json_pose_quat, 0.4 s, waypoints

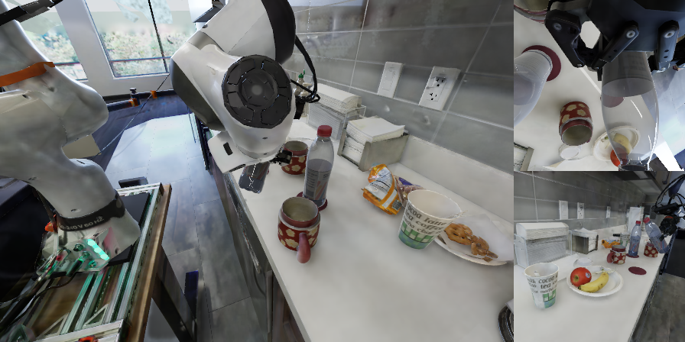R 420 10 148, 17 75 -64, -86 43 27, 64. Camera 316 -445 412, 17 81 -56, 97 -22 -4
{"arm": {"position": [0.420, 0.010, 0.148], "rotation": [0.279, -0.426, 0.799, 0.321], "gripper": 0.064}}

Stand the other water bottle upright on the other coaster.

{"arm": {"position": [0.435, 0.130, 0.132], "rotation": [0.511, -0.411, 0.659, 0.368], "gripper": 0.023}}
